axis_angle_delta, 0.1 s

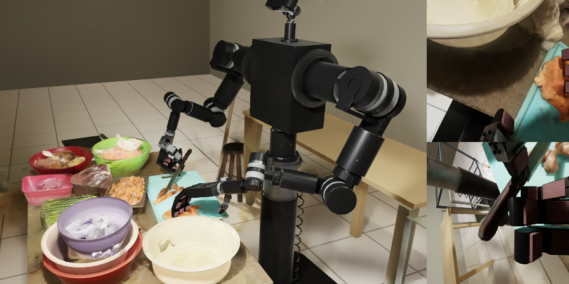R 357 -428 100, 29 74 -61, -45 -46 -77, 0, tips -19 94 159, -26 127 155, -16 94 83, -13 113 60. L 413 23 66, -52 -60 -61, -84 24 48, 117, tips -35 -91 164, 58 -215 209, 53 -241 183, 46 -262 153. Base. Camera 1068 1355 926, -42 -84 -34, -89 45 0

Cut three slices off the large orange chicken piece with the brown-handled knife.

right position: 0.2 -0.2 -0.5; rotation: 0.37 0.35 -0.86 0.2; thumb: 0.1 0.0 0.0; index: 0.0 0.0 0.0; middle: 0.0 0.0 0.0; ring: 0.0 0.0 0.0
left position: 0.0 0.0 0.0; rotation: -0.95 0.20 -0.24 0.1; gripper: 11.7; thumb: 0.0 0.0 0.0; index: 0.0 0.0 0.0; middle: 0.0 0.0 0.0; ring: 0.1 0.0 0.0
base: 0.0 0.0 0.0
